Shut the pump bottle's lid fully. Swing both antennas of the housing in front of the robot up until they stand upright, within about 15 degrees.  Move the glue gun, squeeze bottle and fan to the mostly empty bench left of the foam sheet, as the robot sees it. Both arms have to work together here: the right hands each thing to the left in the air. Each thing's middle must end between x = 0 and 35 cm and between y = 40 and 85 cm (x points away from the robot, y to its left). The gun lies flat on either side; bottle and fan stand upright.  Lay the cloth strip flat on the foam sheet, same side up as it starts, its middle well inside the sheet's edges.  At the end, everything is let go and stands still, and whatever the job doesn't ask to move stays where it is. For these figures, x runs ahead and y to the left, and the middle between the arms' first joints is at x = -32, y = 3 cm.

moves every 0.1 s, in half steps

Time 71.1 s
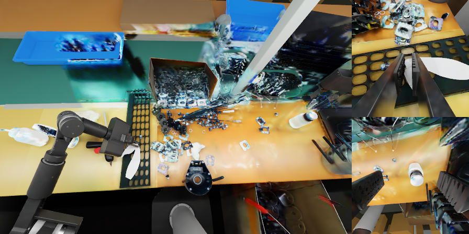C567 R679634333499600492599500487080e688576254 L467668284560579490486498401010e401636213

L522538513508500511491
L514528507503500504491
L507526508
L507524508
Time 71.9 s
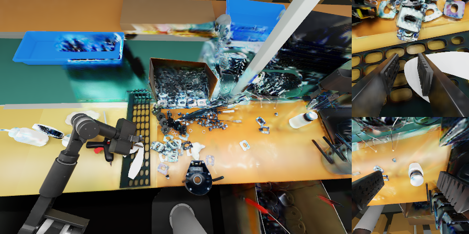C567 R679634333499600492599500487080e688576255 L470675287557582492486500401027e405638213

L501478498
L501462498500502500500
L496448500503510499511
L493438501503516499511
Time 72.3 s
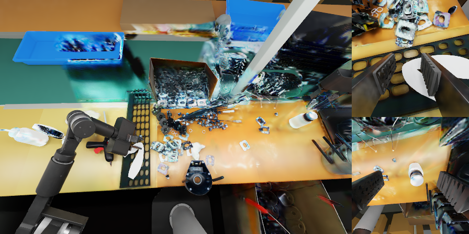C567 R679634333499600492599500487080e688576255 L470667285557582489481499402037e405635216

L489436504502522501519
L486438506502528501516
L483438507500530500520
L485436508502528501516
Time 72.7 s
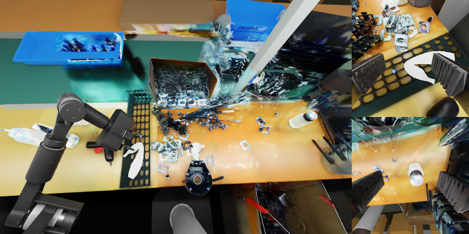C567 R679634333499600492599500487080e688576255 L467656285554582478463499407066e403628226

L488446507502522501514
L490458506500518500509
L496478505500510500500
L500492504
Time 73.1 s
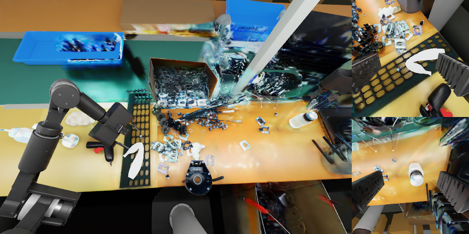C567 R679634333499600492599500487080e688576255 L465647286550582472451500413079e402622233

hold
hold
hold
hold
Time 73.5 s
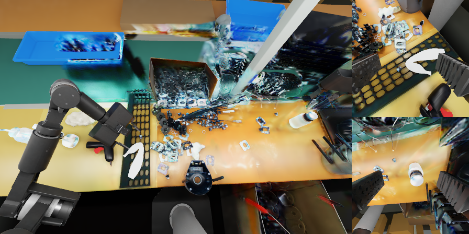C567 R679634333499600492599500487080e688576255 L465647286550582472451500413079e402622233

hold
hold
hold
hold
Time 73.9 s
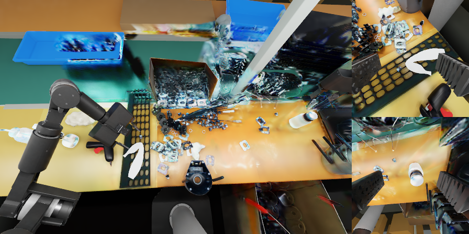C567 R679634333499600492599500487080e688576255 L465647286550582472451500413079e402622233

hold
hold
hold
hold
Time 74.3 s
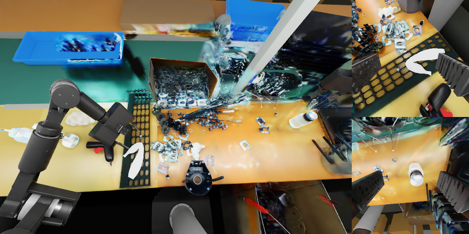C567 R679634333499600492599500487080e688576255 L465647286550582472451500413079e402622233

done
